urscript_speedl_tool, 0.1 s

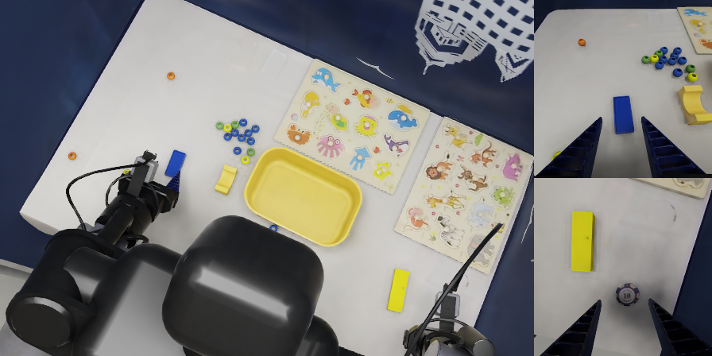R 330 1338 15, 5 95 31, 99 0 -16, 62. L -218 1342 362, 33 57 75, 92 0 -40, 52. Camera 1397, 0 97 25, 100 0 0

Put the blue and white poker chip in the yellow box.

speedl(in_tool([-0.030, 0.005, 0.020, -0.06, -0.10, -0.02]), a=5) # right
rq_move(116) # right
speedl(in_tool([-0.025, -0.006, -0.001, 0.00, 0.00, 0.00]), a=5) # left
rq_move(130) # left
